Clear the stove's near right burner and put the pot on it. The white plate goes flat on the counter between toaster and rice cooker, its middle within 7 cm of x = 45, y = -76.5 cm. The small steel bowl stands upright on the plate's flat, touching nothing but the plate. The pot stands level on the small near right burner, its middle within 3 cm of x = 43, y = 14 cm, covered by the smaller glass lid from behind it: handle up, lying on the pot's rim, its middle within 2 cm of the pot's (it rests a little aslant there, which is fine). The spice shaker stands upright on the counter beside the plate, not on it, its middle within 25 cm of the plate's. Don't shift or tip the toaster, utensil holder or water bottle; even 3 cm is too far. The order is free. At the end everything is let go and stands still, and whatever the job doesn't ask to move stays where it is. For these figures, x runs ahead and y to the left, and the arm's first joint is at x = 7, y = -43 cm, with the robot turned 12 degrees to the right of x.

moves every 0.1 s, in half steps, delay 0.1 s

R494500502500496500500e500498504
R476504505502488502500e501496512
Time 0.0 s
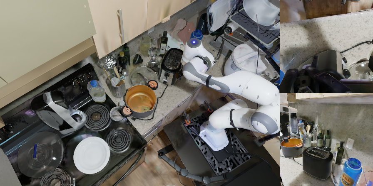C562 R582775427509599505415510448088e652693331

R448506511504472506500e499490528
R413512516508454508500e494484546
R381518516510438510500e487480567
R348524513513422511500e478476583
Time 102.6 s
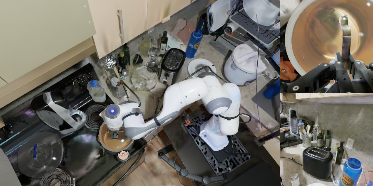C562 R472788334495600504501504400014e592702359

R496506494500500502531
R500504498500500500522
R502506500500500498513
R502506504
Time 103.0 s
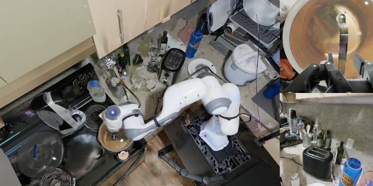C562 R471788333493600504501504400043e592702358

R502506504
R502506504
R502504504
R502502504
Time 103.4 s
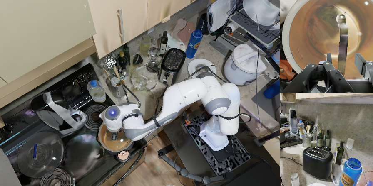C562 R471789333493600504501504400045e591702358

hold
hold
hold
hold
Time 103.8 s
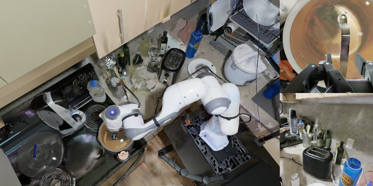C562 R471789334494600504501504400045e591703359

hold
hold
hold
hold
hold
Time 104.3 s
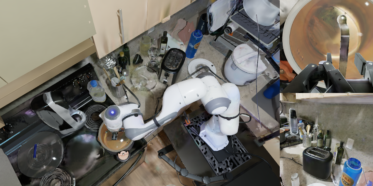C562 R472789334494600504501504400045e591702359

R502470500
R506444500
R527410511500500500515
R549386522500500502515
R572382533498498502530
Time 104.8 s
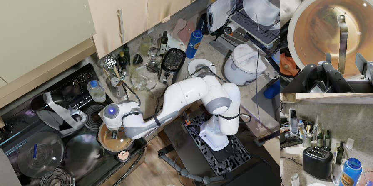C562 R472782334494600505500505400052e593701359

R588386536498498500520
R590410534498498500527
R585434528498498500520
R563466515496498500512
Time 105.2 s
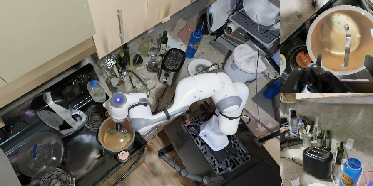C562 R482763341494600505500505400085e604695358

R544490506
R528504501
R518510499
R514508497
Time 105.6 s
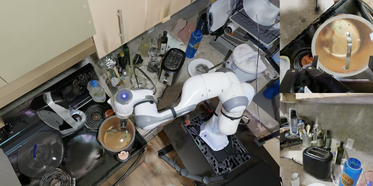C562 R486761342494600506501506400087e609693358

R512504497
R510500498
R506498500
hold
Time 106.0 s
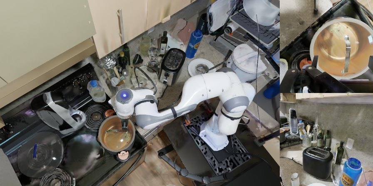C562 R488762341495600504501504400087e610692358

hold
R496502500
R496502500
R496502500
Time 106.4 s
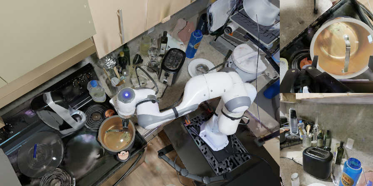C562 R488762342494600503501504400087e611692358

R496500498
R496500498
R496500498
R496500496
R496500498
R496500498
R496500498
R496500498
R496500498
R496500498
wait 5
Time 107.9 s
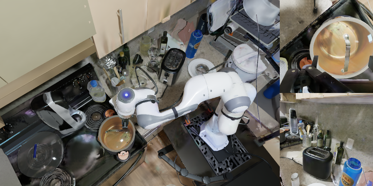C562 R487762342493600503501503400087e611692358

hold
hold
hold
hold
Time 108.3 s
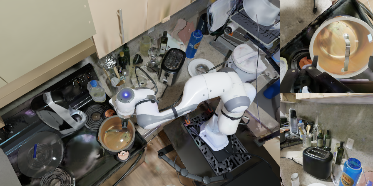C562 R487762341493600503501503400087e611692358

hold
hold
hold
hold
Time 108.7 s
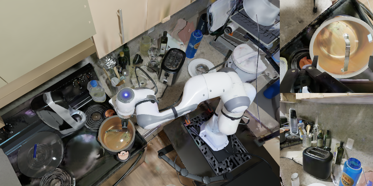C562 R487762341493600503501503400087e611692358

hold
hold
hold
hold
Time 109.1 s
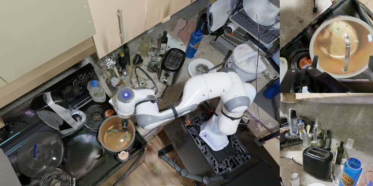C562 R487762341493600503501503400087e611692358

done
